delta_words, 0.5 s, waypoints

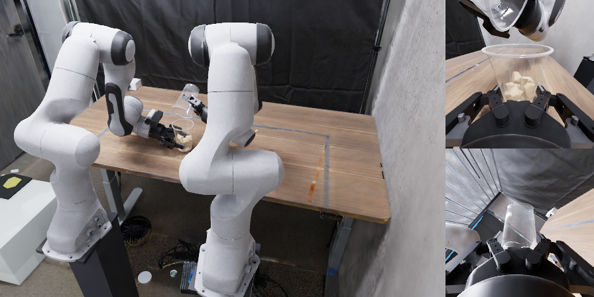R -149 650 1233, -78 -20 60, 20 82 53, 77. L -166 825 1190, 94 29 -17, -18 0 -98, 75. Camera 863, 0 59 81, 100 0 0

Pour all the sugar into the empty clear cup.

R left 1 down 3 away 1 ccw 1 close 1 L right 0 tipaway 0
